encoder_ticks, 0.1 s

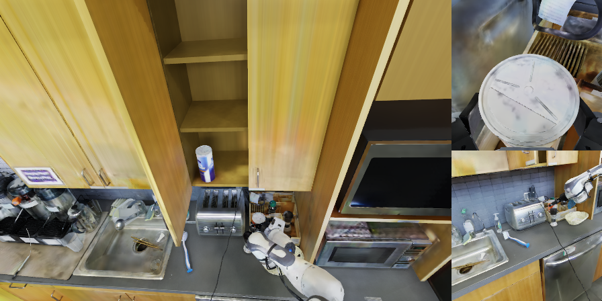R joints 117 -56 -115 -117 9 193 -67, 762 -31 154, 79 36 -50, 41 -91 -1, 87. Camera -2 37 1286, 79 9 -61, 6 -100 -7
3383,1414,742,714,2148,4250,1286,87

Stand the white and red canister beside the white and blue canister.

3381,1420,743,709,2150,4250,1288,87
